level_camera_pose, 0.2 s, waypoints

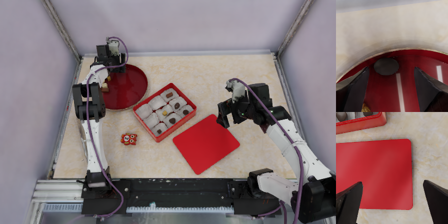R 216 792 422, -46 71 54, 84 14 53, 88. L -305 921 806, 13 63 76, 99 -2 -15, 67. Camera 959, -3 87 49, 100 3 0
R554698356454571554584514553088 L424730452513563576599498485067

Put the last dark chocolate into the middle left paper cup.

R554698356454571553583514553089 L423736451513564575599498485067
